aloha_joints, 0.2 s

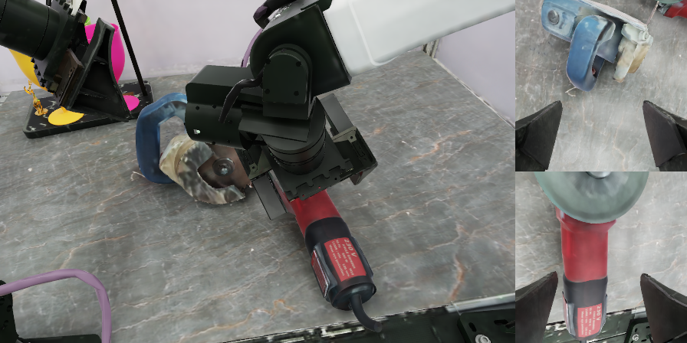R joints 67 100 71 -61 37 51, 179 -64 101, 55 -21 -81, 19 -91 37, 87. L joints -5 70 63 -51 37 44, 276 201 210, 38 -64 -67, -86 -51 0, 87. Camera -144 24 441, 73 -2 -68, -6 -100 -4
[-0.091, 1.228, 1.107, -0.889, 0.639, 0.771, 1.00, 1.177, 1.750, 1.243, -1.066, 0.640, 0.882, 0.99]

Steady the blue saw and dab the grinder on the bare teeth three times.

[-0.091, 1.228, 1.107, -0.889, 0.640, 0.771, 1.00, 1.124, 1.585, 1.166, -1.000, 0.528, 0.749, 1.00]
